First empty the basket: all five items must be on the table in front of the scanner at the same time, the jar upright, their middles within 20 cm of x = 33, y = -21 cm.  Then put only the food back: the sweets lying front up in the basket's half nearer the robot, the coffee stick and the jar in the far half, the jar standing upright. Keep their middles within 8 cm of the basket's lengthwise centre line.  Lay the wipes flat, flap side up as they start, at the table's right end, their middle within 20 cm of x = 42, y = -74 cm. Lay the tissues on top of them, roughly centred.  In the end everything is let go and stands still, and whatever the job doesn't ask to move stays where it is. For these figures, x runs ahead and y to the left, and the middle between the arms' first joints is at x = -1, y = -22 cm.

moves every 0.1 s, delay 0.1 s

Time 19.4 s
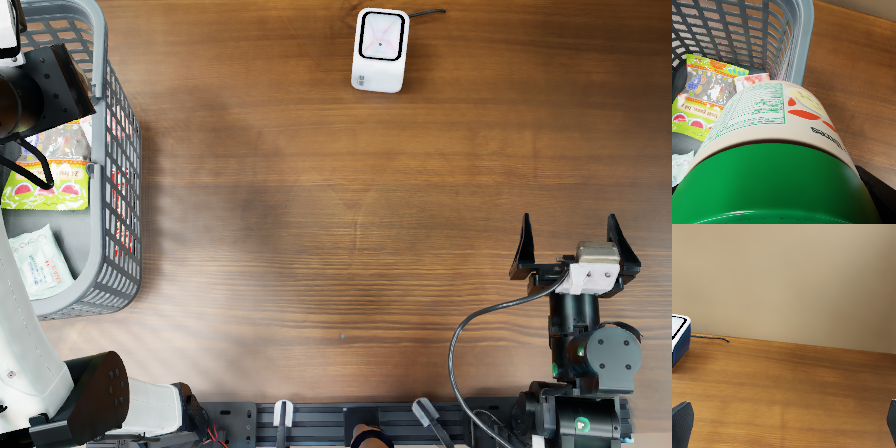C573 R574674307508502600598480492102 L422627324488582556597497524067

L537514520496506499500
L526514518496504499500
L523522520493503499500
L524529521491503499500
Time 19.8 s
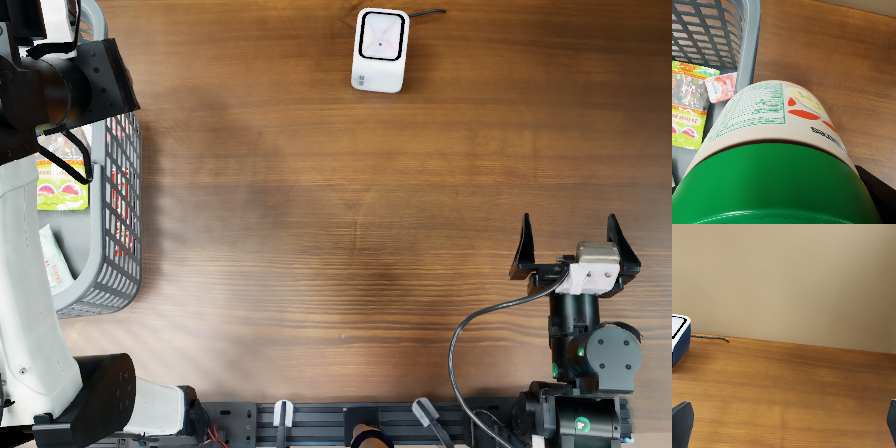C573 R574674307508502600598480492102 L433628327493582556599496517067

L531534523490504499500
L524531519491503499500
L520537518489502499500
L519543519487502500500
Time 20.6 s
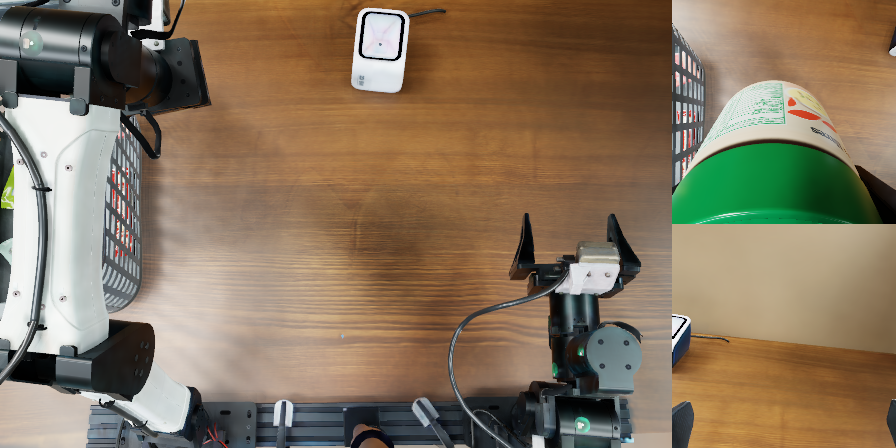C573 R574674307508502600598480492102 L448643336499590544600497508067

L521555516485503500500
L517550513487503500500
L516551512487503500500
L517551510487503499500
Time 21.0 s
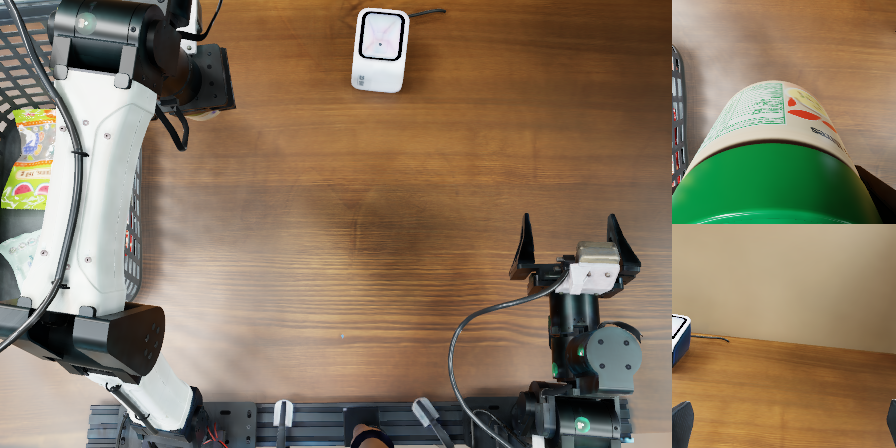C573 R574674307508502600598480492102 L453653339500594535600499505067

L520557511485503499500
L517552508486503499500
L517553507486503499500
L518553506487503499500
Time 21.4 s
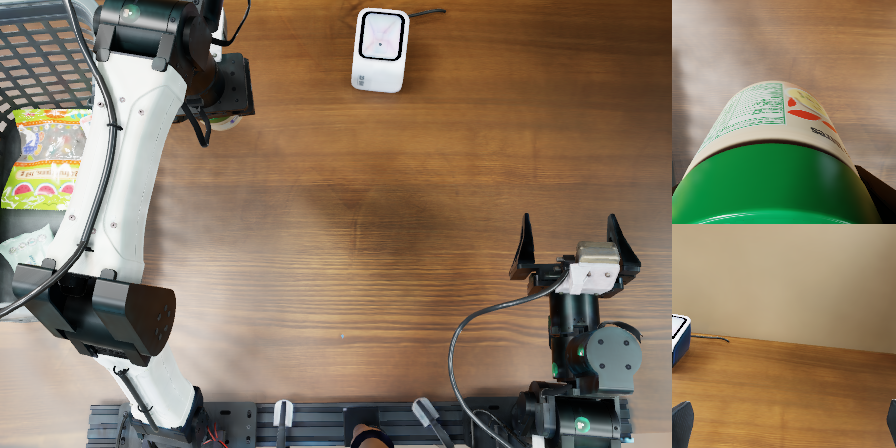C573 R574674307508502600598480492102 L457664342500596527600499502067

L520559507486503499500
L517554504486503500500
L516555502486503500500
L515555502487503499500
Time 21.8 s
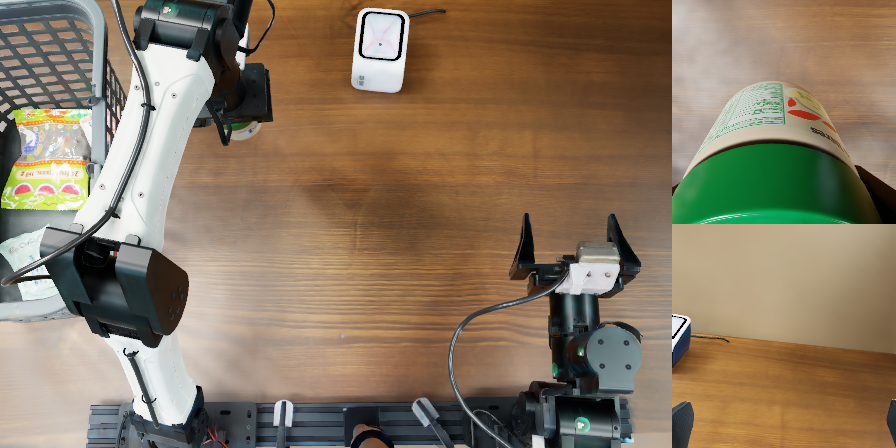C573 R574674307508502600598480492102 L462675345501598519600500499067

L517561502486503499500
L514554499487502500500
L514556497487503500500
L513554496488502499500
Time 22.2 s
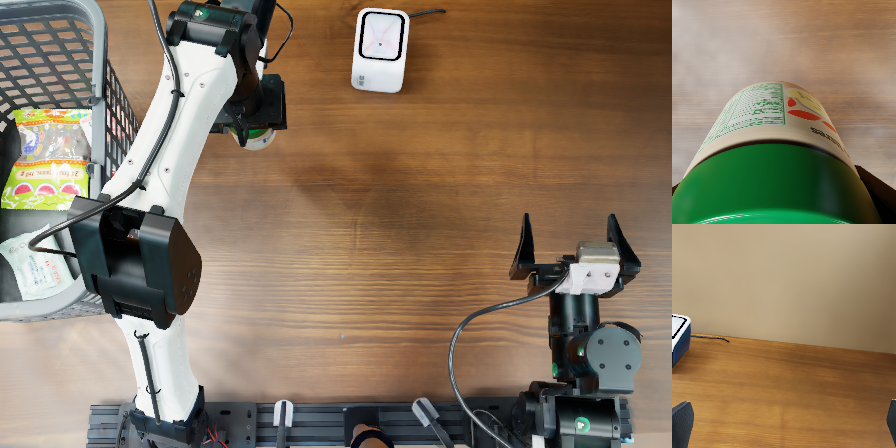C573 R574674307508502600598480492102 L465687347501599511600500496067

L512555496488502499500
L509548493489502500500
L507544493490501500500
L506539493492501500500
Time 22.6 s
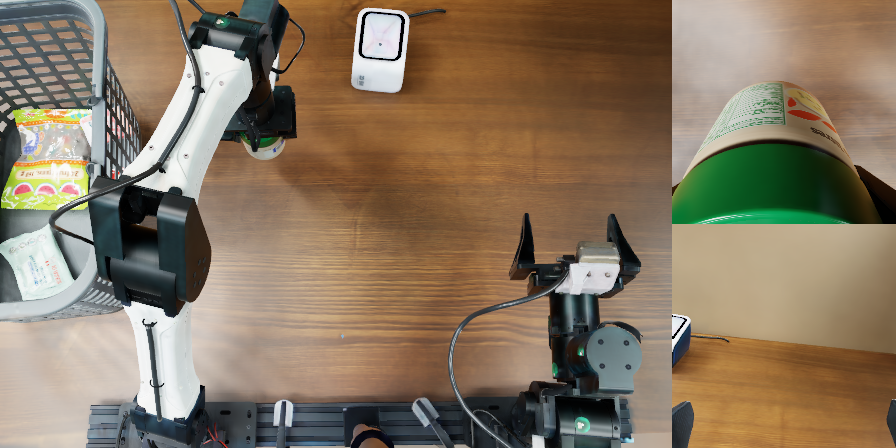C573 R574674307508502600598480492102 L468696347501600507600499495067

L505540493492501500500
L505540491491501500500
L504538490491501500500
L504532491492501500500
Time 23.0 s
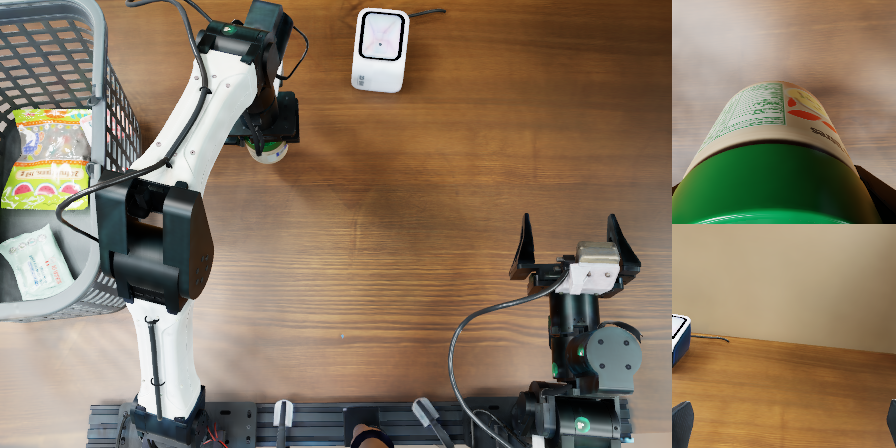C573 R574674307508502600598480492102 L468701348501600506600499495067

L504531491492501500500
L504531491493501500500
L503534491493501500500
L503535490492501500500
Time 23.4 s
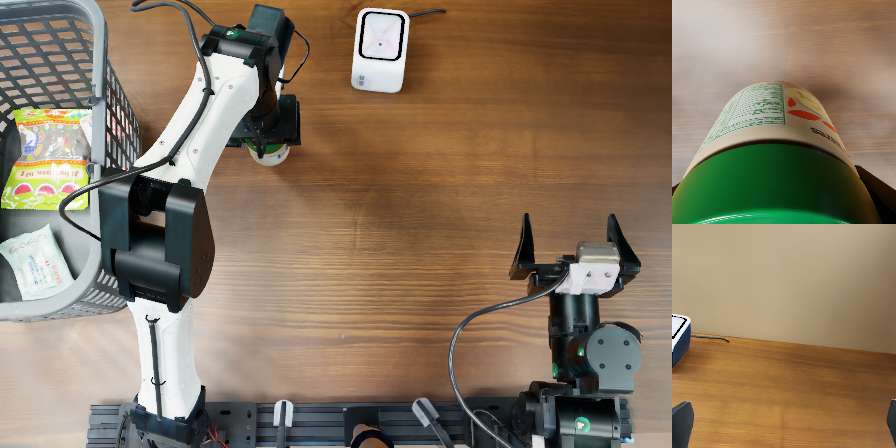C573 R574674307508502600598480492102 L469703348501600506600499494067

L503531490492501500500
L503529490492501500500
L503527490492501500500
L503526491493501500500
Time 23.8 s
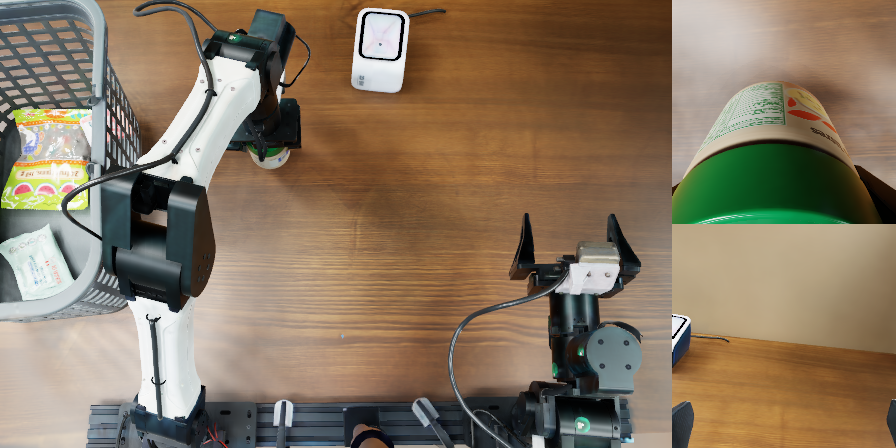C573 R574674307508502600598480492102 L469705348501600505600499494067

L503526491493501500500
L503525491493501500500
L502521491493501500500
L502512495496500499500
